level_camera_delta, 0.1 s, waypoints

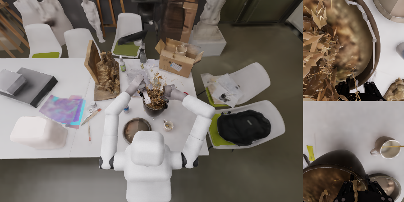R 132 1132 589, -4 100 0, 14 1 -99, 26. L -46 1140 702, 8 99 13, -93 11 -34, 29. Camera 1343, 1 87 49, 100 -1 0

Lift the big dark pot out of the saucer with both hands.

R491516493498499502474 L511508505502499496471
